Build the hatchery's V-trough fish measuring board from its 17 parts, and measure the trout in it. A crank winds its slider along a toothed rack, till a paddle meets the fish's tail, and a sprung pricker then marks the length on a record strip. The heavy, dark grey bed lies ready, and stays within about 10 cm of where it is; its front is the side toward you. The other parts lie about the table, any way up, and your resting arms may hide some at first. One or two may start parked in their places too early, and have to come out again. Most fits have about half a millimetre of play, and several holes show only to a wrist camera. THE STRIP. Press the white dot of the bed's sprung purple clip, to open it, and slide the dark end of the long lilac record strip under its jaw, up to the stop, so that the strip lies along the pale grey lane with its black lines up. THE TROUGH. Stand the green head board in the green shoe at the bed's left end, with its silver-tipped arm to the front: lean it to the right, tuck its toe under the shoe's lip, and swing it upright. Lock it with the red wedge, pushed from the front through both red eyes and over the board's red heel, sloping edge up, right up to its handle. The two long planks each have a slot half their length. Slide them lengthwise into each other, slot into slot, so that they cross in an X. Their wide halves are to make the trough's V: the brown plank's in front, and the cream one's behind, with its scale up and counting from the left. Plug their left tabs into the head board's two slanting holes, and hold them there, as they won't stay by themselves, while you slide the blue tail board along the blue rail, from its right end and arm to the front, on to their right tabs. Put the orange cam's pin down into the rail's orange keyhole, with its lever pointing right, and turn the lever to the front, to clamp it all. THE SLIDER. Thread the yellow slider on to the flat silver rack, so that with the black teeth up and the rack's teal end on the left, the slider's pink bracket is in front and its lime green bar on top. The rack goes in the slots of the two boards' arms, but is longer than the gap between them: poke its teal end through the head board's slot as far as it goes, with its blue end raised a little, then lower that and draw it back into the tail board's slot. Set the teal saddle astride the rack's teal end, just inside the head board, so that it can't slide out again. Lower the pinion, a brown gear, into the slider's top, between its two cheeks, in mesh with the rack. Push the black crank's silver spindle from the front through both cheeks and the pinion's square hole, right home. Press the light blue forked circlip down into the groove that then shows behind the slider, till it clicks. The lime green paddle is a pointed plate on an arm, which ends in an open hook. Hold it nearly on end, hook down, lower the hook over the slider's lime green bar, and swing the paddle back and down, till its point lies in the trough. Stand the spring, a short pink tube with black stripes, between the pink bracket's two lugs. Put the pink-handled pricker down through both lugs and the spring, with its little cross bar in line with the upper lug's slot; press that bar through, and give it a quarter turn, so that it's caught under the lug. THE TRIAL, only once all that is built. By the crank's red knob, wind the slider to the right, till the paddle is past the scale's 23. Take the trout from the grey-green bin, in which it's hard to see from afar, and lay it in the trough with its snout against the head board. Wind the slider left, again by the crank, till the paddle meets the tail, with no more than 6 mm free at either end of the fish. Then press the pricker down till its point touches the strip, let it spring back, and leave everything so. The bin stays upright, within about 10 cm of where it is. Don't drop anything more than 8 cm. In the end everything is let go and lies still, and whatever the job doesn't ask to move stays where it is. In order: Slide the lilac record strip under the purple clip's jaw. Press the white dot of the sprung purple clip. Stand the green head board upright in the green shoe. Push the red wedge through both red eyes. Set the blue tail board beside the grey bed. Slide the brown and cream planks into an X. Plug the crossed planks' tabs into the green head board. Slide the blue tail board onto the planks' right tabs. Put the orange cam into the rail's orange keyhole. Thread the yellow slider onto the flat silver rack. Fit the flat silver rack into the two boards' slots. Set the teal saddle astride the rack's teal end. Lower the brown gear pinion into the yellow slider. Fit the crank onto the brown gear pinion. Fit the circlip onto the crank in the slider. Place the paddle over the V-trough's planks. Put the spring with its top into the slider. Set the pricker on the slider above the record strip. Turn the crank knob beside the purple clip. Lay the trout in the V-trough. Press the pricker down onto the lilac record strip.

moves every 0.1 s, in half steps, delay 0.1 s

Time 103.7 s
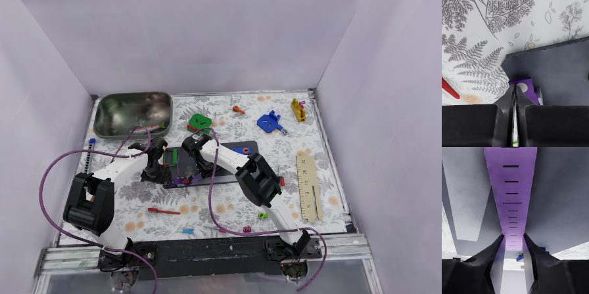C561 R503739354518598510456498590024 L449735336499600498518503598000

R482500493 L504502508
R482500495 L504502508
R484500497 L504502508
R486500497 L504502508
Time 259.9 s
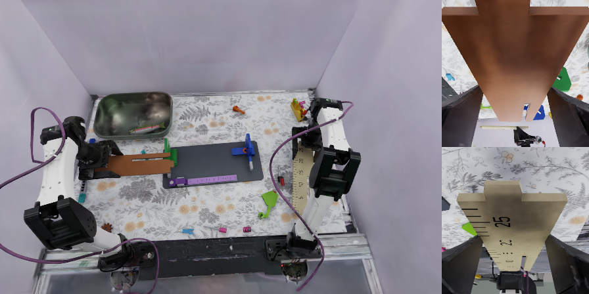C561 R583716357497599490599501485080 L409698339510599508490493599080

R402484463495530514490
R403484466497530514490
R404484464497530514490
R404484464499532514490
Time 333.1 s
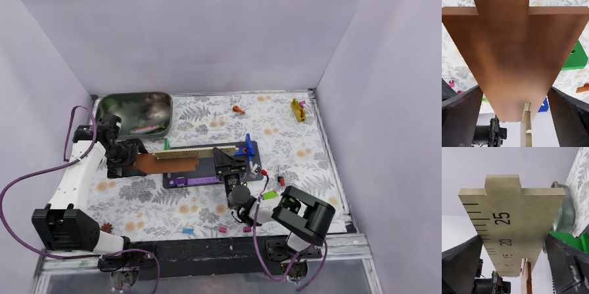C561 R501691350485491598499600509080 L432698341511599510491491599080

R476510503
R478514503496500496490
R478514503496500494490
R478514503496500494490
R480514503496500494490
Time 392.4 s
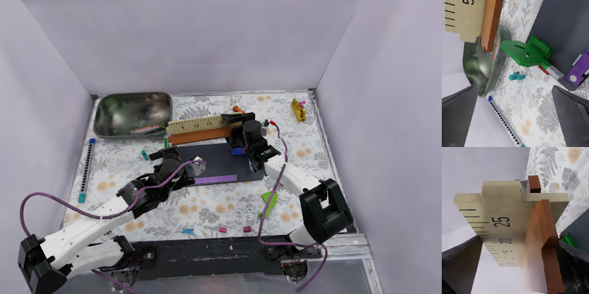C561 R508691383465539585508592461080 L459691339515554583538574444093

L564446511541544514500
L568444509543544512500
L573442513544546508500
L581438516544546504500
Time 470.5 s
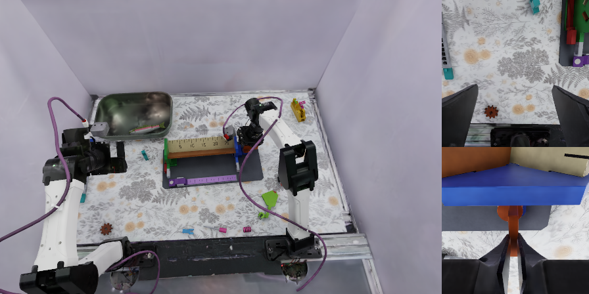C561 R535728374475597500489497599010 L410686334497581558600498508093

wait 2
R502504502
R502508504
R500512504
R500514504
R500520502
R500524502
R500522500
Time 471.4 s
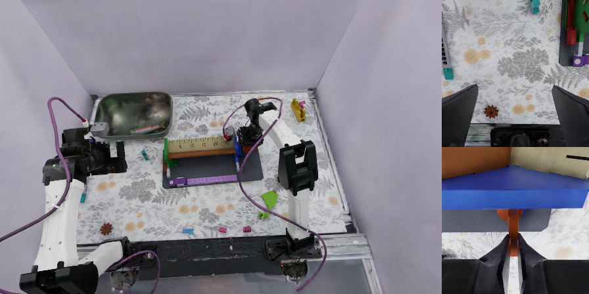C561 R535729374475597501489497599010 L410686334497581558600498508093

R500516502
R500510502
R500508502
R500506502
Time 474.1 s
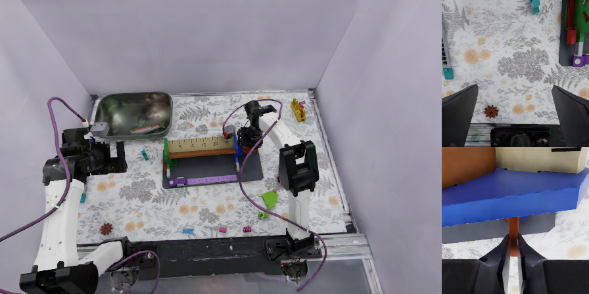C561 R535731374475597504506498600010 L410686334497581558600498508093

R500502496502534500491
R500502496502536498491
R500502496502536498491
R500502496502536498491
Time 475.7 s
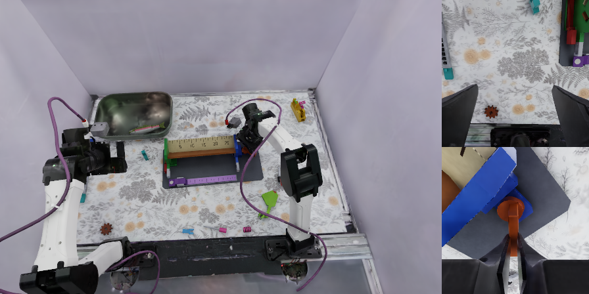C561 R533731372482597516562498579010 L410686334497581558600498508093

R500502496502534498491
R500502496502536498491
R500502496502536498491
R500502496502536498491
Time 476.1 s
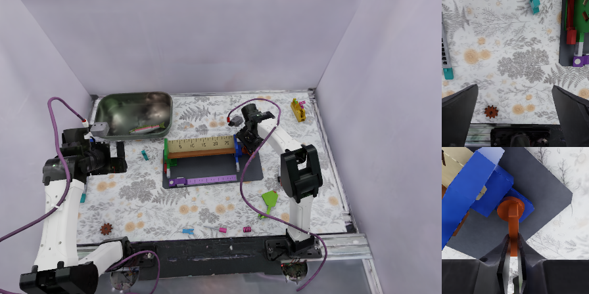C561 R532731371484597518573499569010 L410686334497581558600498508093

R500502496502536498491
R500502494502536498491
R500502494502536498491
R500502496502536498491
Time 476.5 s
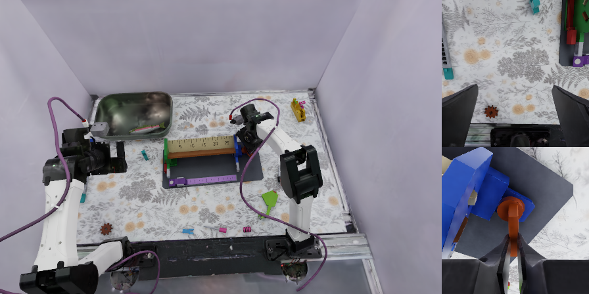C561 R532731371487597521582499557010 L410686334497581558600498508093

R500502496502536498491
R498504496502536498491
R498502496502536498491
R498502496502536498491
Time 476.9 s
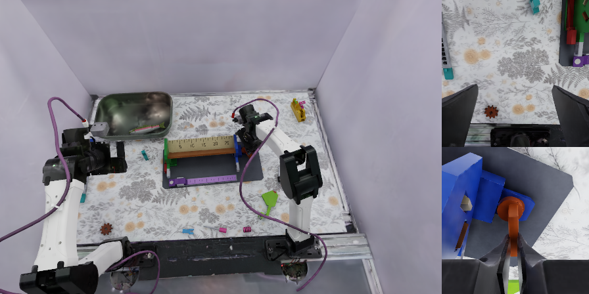C561 R531731371491597522590499544010 L410686334497581558600498508093

R498502496502536498491
R498504496502536498491
R498504496502536498491
R498504496502536498491
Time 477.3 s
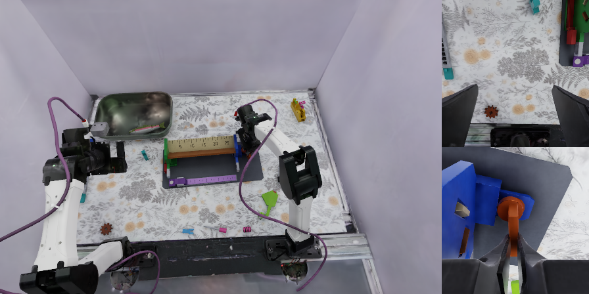C561 R530731371494597523595498530010 L410686334497581558600498508093

R498502496502536498491
R498504496500536496491
R498502496500534498491
R496502496500530498491
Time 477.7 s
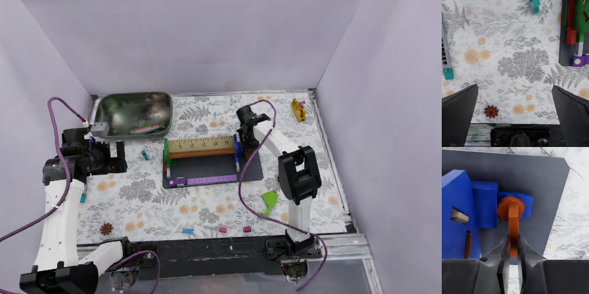C561 R530731371498597524599498516010 L410686334497581558600498508093

R498502498500522498491
R498502498500516496491
R500502498500510496491
R500502498500506496491
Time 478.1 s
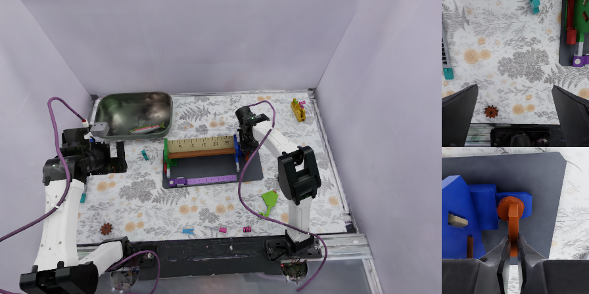C561 R529731371500597525600498506010 L410686334497581558600498508093

hold
hold
hold
hold
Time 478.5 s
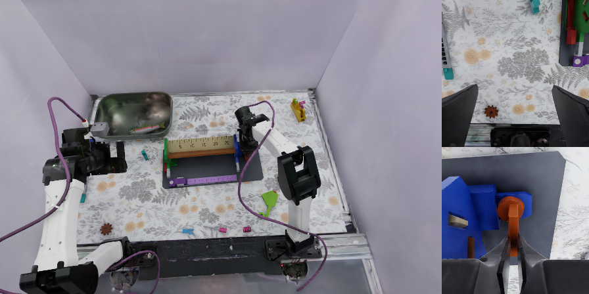C561 R529731371501597525600498505010 L410686334497581558600498508093

hold
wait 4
L476516509496500508460
R500502500500500500491 L449530520489500514460
L445534522487502515460
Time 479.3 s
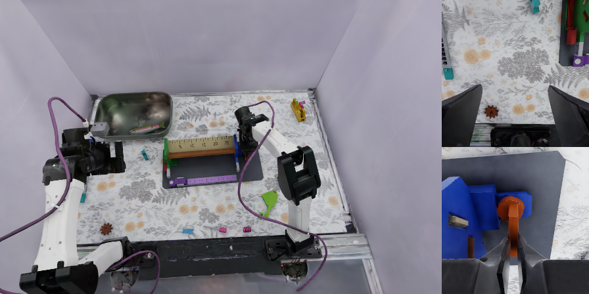C561 R529731371501597525600497504010 L410687334497582558600499507069

R500502500500500500519 L431544525485500515482
R500502500500500500519 L429544523485500515487
R500502500500500500517 L421546524485500515500
R500492502 L441536519489500512500
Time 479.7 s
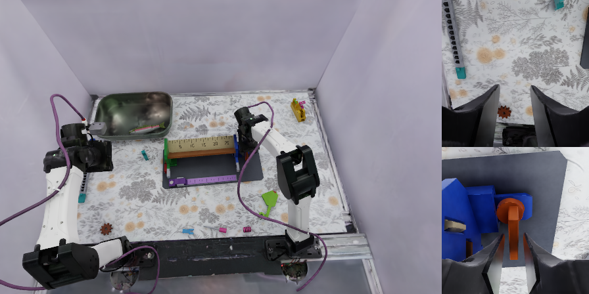C561 R529733371502597524600497504027 L400694337491587549599505509039

R498482502 L439538517490502510500
R498482502 L437536515492502510500
R498482502 L423548517488500509500
R498482502 L441540513490502508500
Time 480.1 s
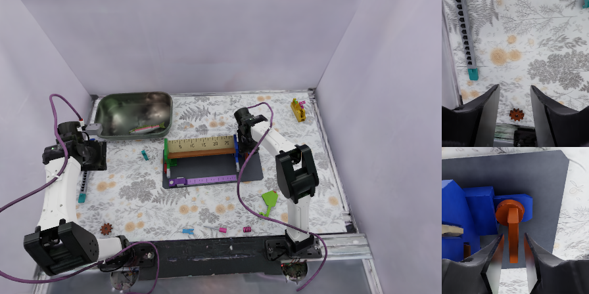C561 R529733371502597523600497504028 L391701339487590543599509510039

R498482502 L441540511492502508500
R498484502 L439540511494504508500
R500488502 L425550511492502508500
R500494500 L442544507492502506500
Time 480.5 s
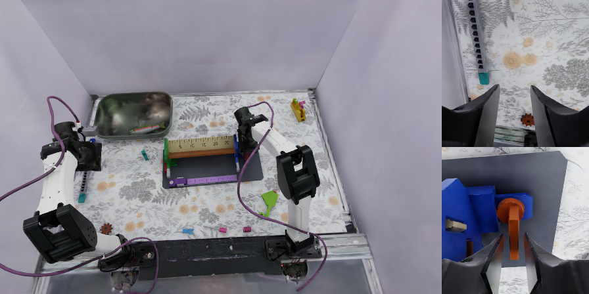C561 R529732371502597525600497504028 L383708341485592537599512510039

R502492494498500500500 L444548505492502504500
R505486488496500498500 L442546505494504504500
R505480482494500498500 L430558505494502502500
R505480482494500498500 L444548503494502502500
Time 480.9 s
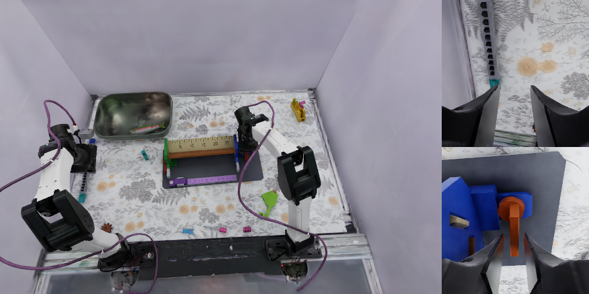C561 R529731371501597525600497504028 L374715341483593532598514511039

R504468490498498500500 L448548504496502500500
R504456502502498502500 L448548504498504500500
R504454506 L450544502
R511458525506494506535 L454548498498502498500
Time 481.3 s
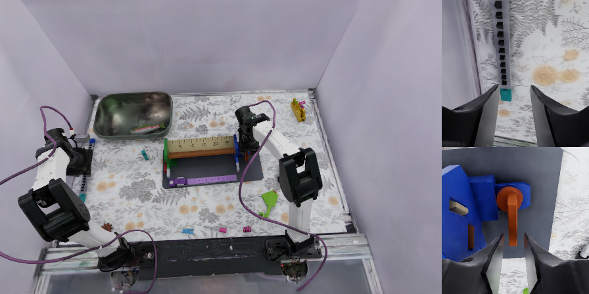C561 R529727369502597525600497505028 L366724341483594528598515511039

R520466539510490508535 L464540498498502498500
R537474556512486509525 L478528501
R547474574517484513500 L488518499
R537474576519484513500 L496508500
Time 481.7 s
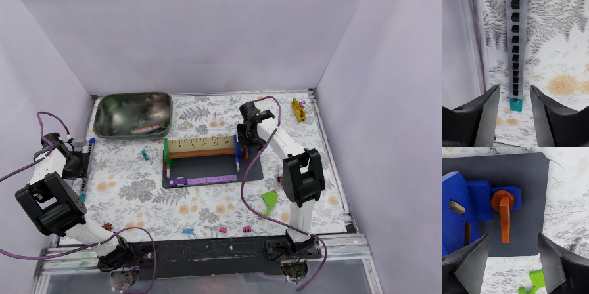C561 R533724373500596528600499506063 L361730340482595526598515512039

R540476582522482511500
R542478582524482509500
R548478586526480509500
R558482589526482507500 L502504498
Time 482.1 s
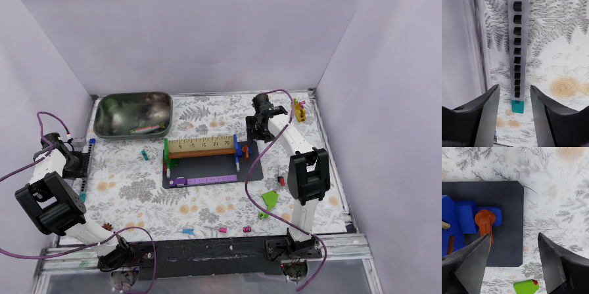C561 R541721382496593536600501509063 L360730341482595526598515511039

R562484589526480507500 L502504498
R562484591528480505500 L502504498
R539494570520482505500 L502502498
R543500568520482503500
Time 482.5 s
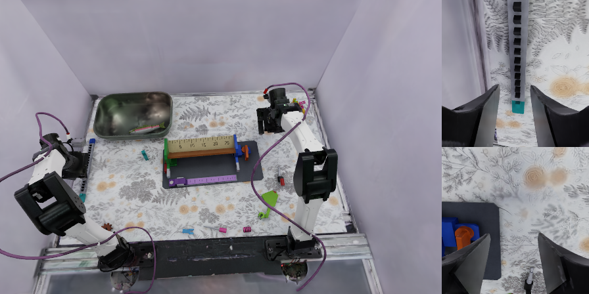C561 R552717391493589546599502513063 L360730341483595527598514510039

R547502568520482501500
R561500575524482501500
R553500566520486501500
R557498567520486499500
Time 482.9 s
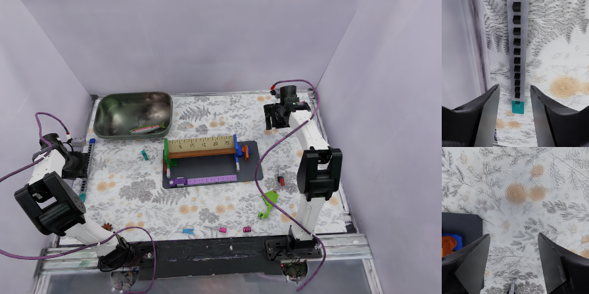C561 R560716397491585552599500517063 L360730341484595527598514510039

R555494567522484497500
R567492573526482495500
R553498560520484497500
R561498561522486495500
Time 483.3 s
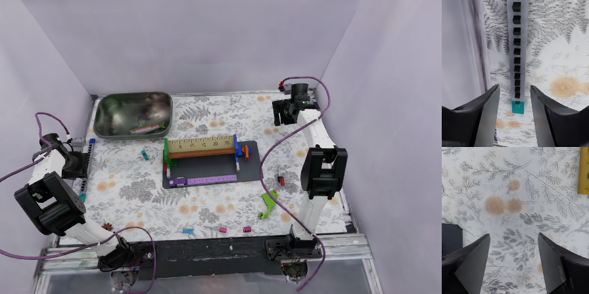C561 R569714402491581558598497519063 L360730341484595527598514510039

R563496563522484495500
R573494565524484493500
R587502570524486493500
R591512568524488493500
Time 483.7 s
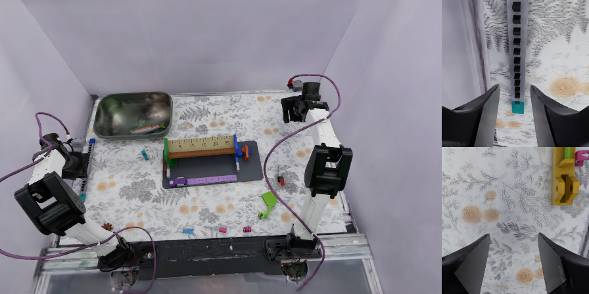C561 R579713408492576564597492521063 L360730341484595527598514510039

R583518566520488493500
R563536571516488495500
R543544572512490499500
R527550569510490500500
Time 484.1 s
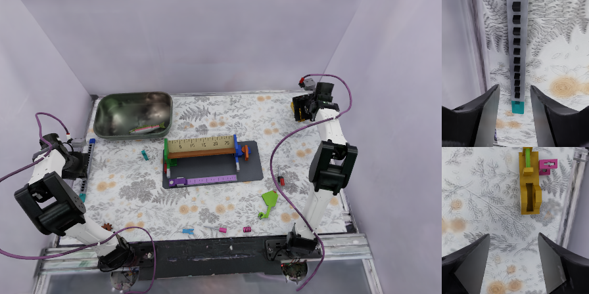C561 R592716414495573569597487520063 L360730341484595527598514510039

R519550559508490500500
R518540551508490500500
R518530547508492500500
R518522545508492500500
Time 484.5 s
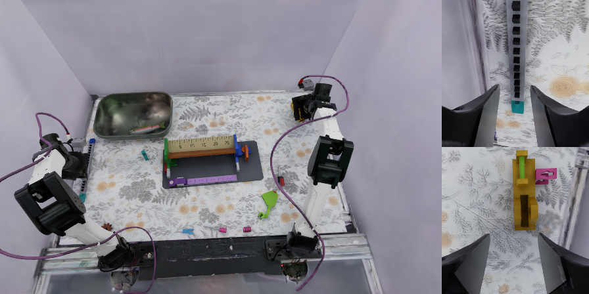C561 R594723419494573568597487521063 L360730340484595527599514510039

R514522541508492500500
R514524537506492500500
R513528533506492502500
R513526533506494502500
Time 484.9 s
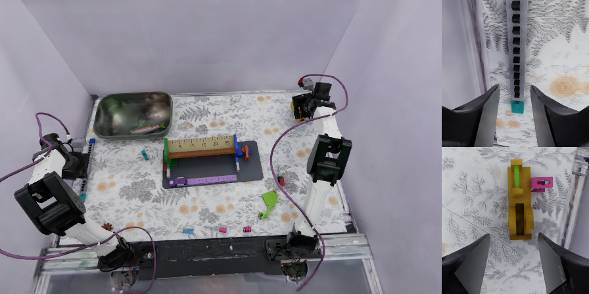C561 R595725423494572569597487522063 L360730340484595527599514510039

R513528529506494502500
R511522527506494502500
R511516525506494502500
R511512525506494502500
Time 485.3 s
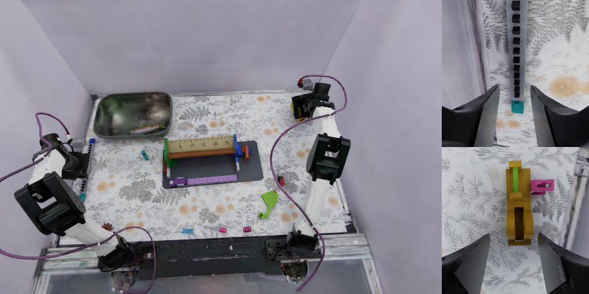C561 R595727424494572569597487522063 L360730340484595527599514510039

R511510523506494502500
R509514518506494502500
R509518516504494502500
R507518514504494502500
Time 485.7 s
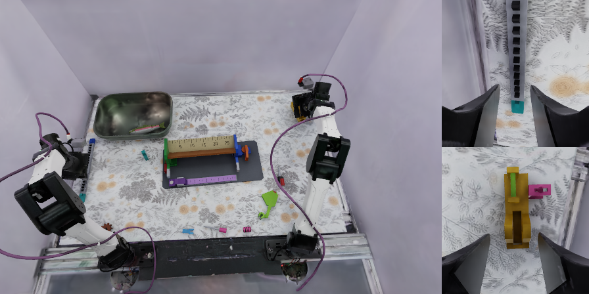C561 R596727425494571570597487522063 L360730340484595527599514510039

R506510510
R500498508
R498488508
R498488506
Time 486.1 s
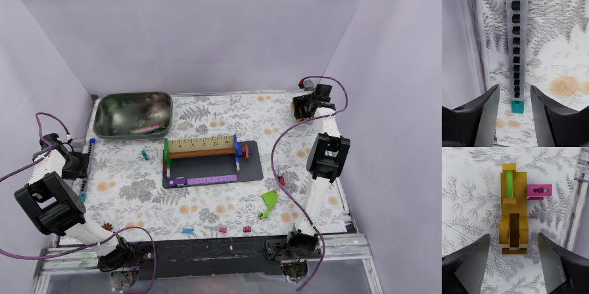C561 R597730426492571570596488524063 L360730340484595527599514510039

R498490502
R498494500
R498496498
R498496498
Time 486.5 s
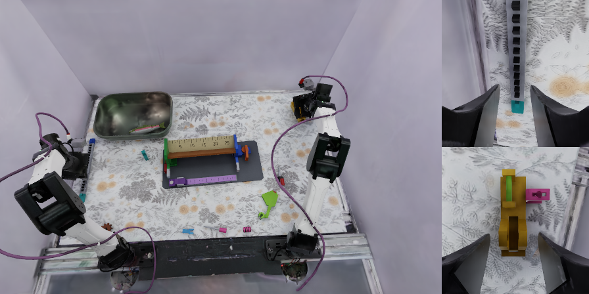C561 R597729427491570571596488524063 L360730340484595527599514510039

R498496498
R498496498
R498498498
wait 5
R496504506 L500508504
R489510512 L502514510500498500500
R489520522 L501522512
R489528528 L499524516
R491534524 L499516516
R493550518492502500500 L497512520506498502500
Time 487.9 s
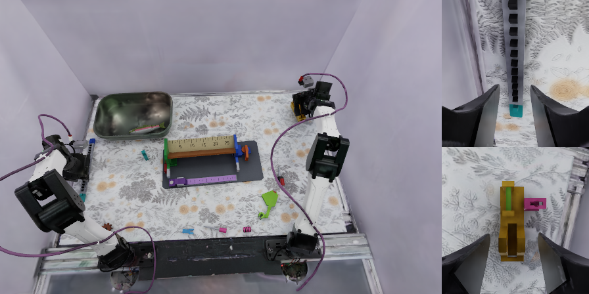C561 R596727430491568573596486524063 L360734340485596524599513510039

R495554514492502502500 L495510520506498504500
R497548516492502502500 L495512520506498502500
R494546508492502502500 L497512518
R494542502492502502500 L497512516
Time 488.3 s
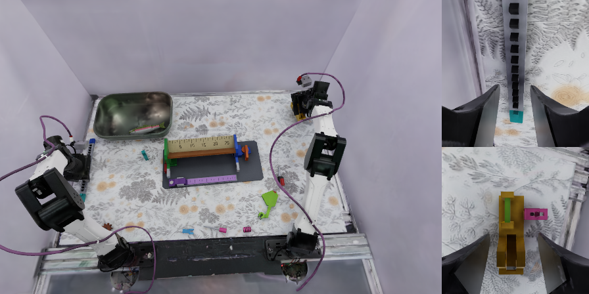C561 R596729433492567573596485525063 L360736341485596525599513511039

R492540496490502502500 L499512516
R494538496492502502500 L501514516
R494538496492502502500 L501510516
R496538496490502502500 L499506516
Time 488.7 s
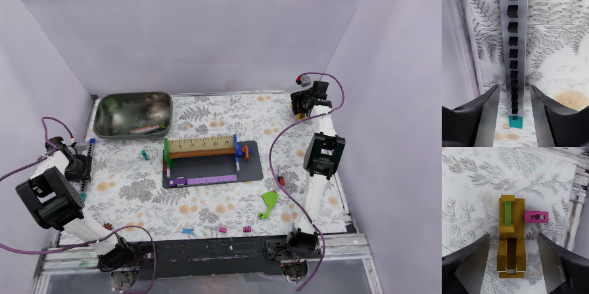C561 R596730434492567573596485525063 L360738341485596524599513511039

R496538496492502502500 L499500518
R496534496492502502500 L499498518
R496524494492502502500 L499498518
R498512494 L499498516
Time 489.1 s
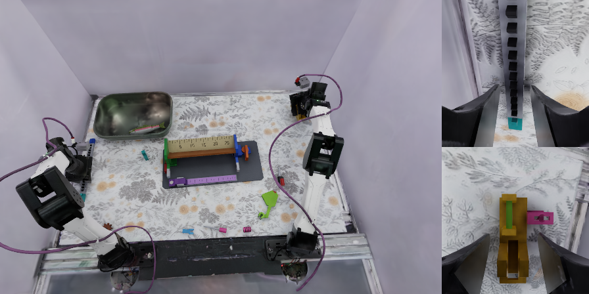C561 R595733434492569572596486525063 L360739341485596524599513511039

R500502496 L497498516
R500496500 L497498514
R502492502 L497498516
R500492502 L497498514
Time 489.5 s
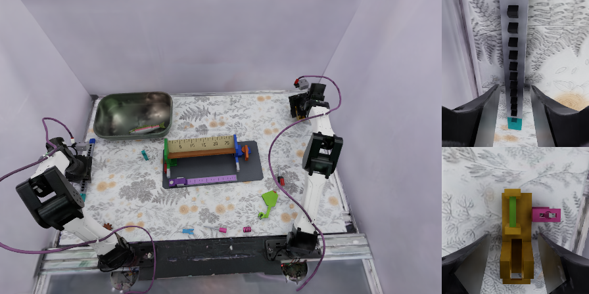C561 R595735433492571570596487525063 L360739341485596524598513512039

R500492502 L497498514
R500496502 L497498514
R500496502 L497498514
R500496502 L502498508
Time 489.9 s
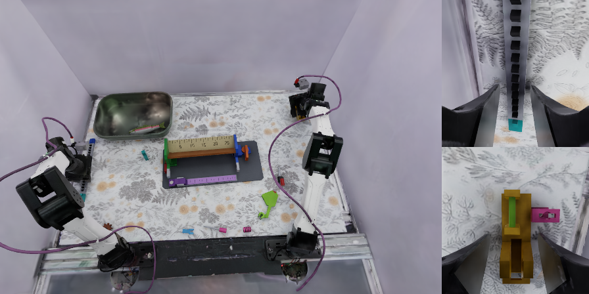C561 R595735433492571570596487524063 L359739342483595526598514513039

R500496502 L506500498
R500494502 L508500492494500496500
R500496502 L508500490494500496500
R500496502 L508500490494500496500
L508500490494500496500
L508500490494500496500
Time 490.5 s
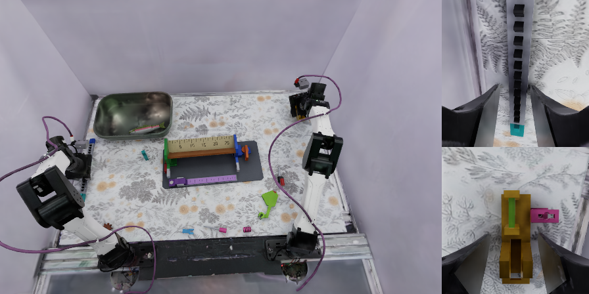C561 R595735433492571570596487524063 L359738343482594528598515512039

L506500492
hold
hold
hold
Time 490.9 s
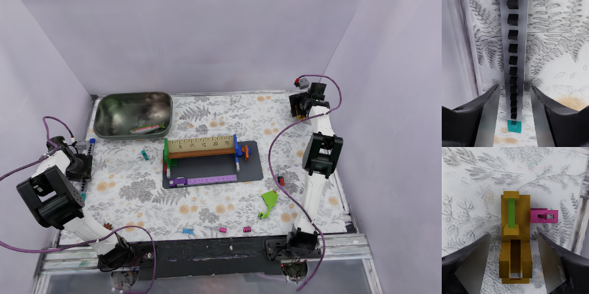C561 R595734433492570570596487524063 L360739342484595525598513512039

R500500498500500500460 L496498504502500502462
R500500498500500500460 L496498504502500502462
R500500498500500500460 L496498506502500502475
R500500498500500500468 L496498506502500502478
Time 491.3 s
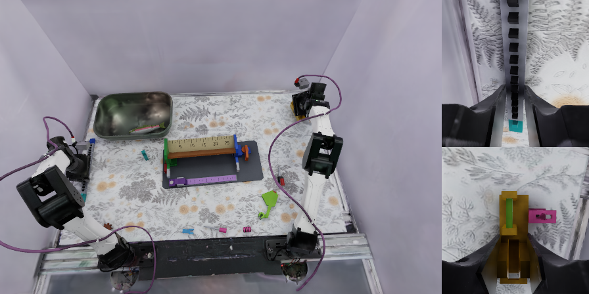C561 R595734433492570571596487524033 L360739342484596525598513512022

R500500498500500500468 L496498506502500502478
R500502498500500500467 L496498506502500502478
L496498506
L496498506
L496498504
L496498504
L496498504
L496498504
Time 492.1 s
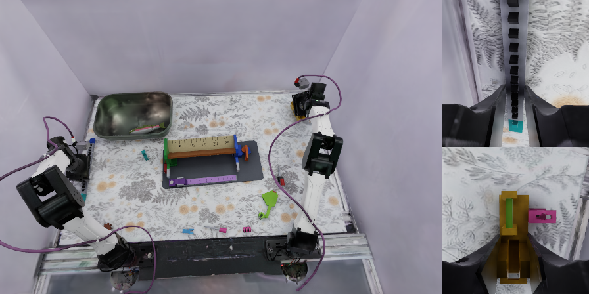C561 R595734433492570571596486524033 L360739342484596525598513512023

L504484500500500500490
L514472495498500498490
R502490492 L518452499500500500490
R505478486496500502490 L522434501502500502490
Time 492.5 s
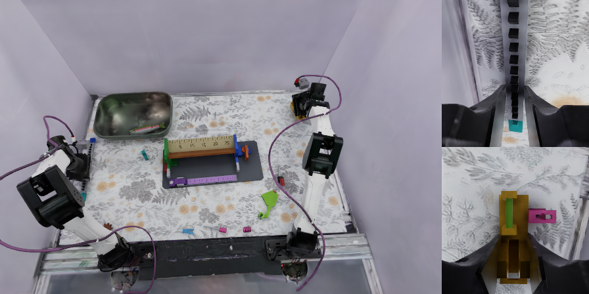C561 R595734433492570571596486524033 L361738343485596525599513512023

R505472484 L518438499
R505464486 L510444494
R503458488500500502490 L502458490
R502454490 L501470486
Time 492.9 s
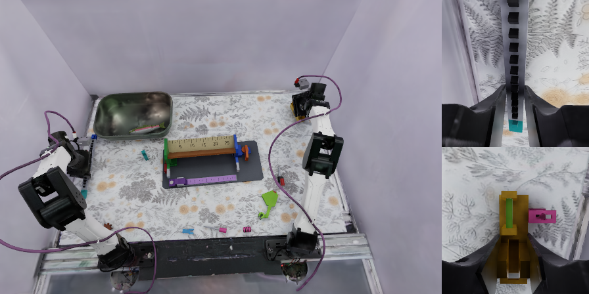C561 R595734432492571570596487524033 L363734344485595526599513510023

R504448494 L499474488
R504444496 L499474488
R506442500506500500490 L496476492
R506444502508500498490 L496480494
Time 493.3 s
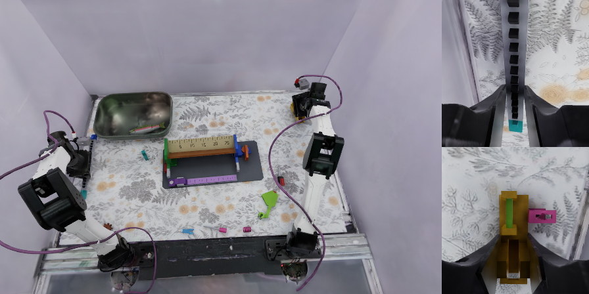C561 R594734430492573568596488525033 L364732343485596525599513511023

R508444504508500498490 L496492496
R508446506510500498490
R508450506508500498490
R508452506508500498490
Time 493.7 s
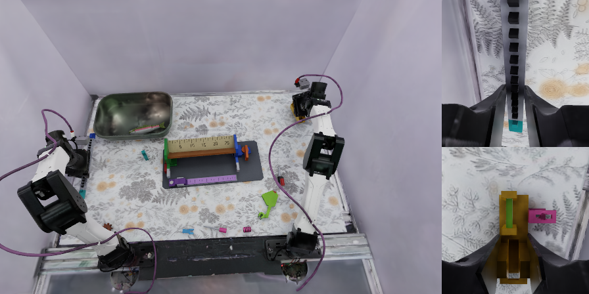C561 R594733430492573568596488525033 L364730343484595526598513511023

R508454506508500498490
R508454506508500498490
R508460508508500498490
R508472508506500500490
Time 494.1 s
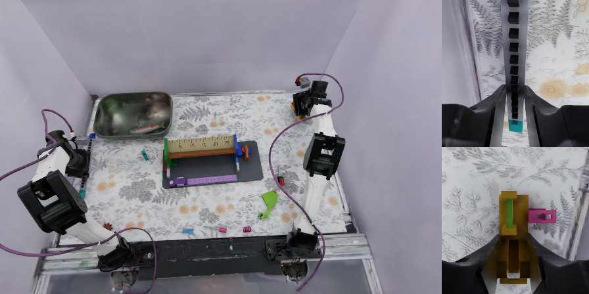C561 R594730430492572569596488525033 L364730343484595526598513511023

R506486506
hold
R498510498
R496510500
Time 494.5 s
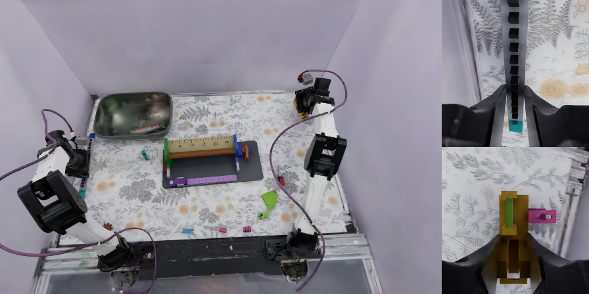C561 R596725431493570571596486523033 L364730343484595526598513511023

R494510500
R496508500
R496508502
R498510500
